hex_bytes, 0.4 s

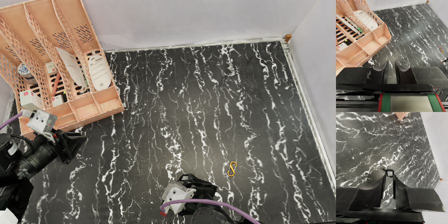R 55 638 57, -52 54 66, 46 -47 75, 21. L -258 602 173, 48 42 77, 88 -23 -42, 17. Camera 750, 0 92 38, 100 0 0

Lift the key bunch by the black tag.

8708DA8307E7A6053BD647E8A7486B5A188C8DBD04
